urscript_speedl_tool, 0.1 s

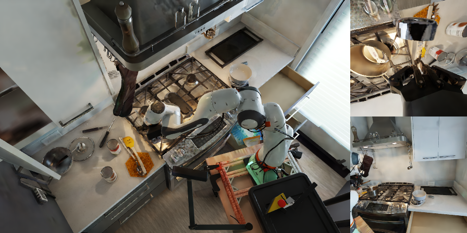R -183 1287 632, -28 95 11, -86 -19 -48, 15. Camera 1517, 0 87 49, 100 0 0

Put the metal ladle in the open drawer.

speedl(in_tool([0.001, -0.005, -0.003, 0.01, 0.02, 0.04]), a=5)
rq_move(255)
